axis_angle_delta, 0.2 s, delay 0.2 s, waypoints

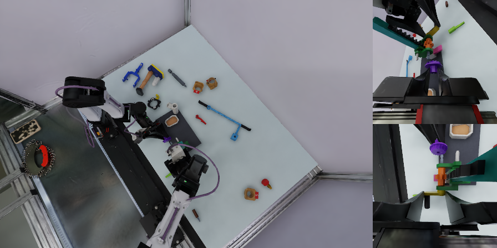R 211 -104 81, 0 69 -72, 100 -5 -4, 60. L 224 36 63, 10 -97 -21, -73 7 -68, 20. Camera 217 -169 955, 15 21 -97, 81 -59 0

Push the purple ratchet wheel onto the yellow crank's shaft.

right position: 0.0 0.0 0.0; rotation: 0.66 -0.51 0.55 0.5; gripper: 4.8
left position: 0.6 -0.4 1.1; rotation: -0.66 -0.72 0.21 3.1; gripper: 0.7
